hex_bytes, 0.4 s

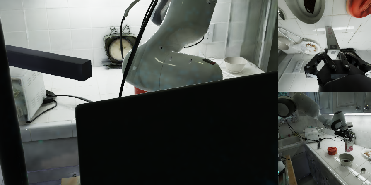R 153 459 1508, -4 89 45, -99 2 -13, 37. Camera 648, 0 43 90, 100 0 0

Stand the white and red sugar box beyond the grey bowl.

81D5C085A7C47F27B5FF9
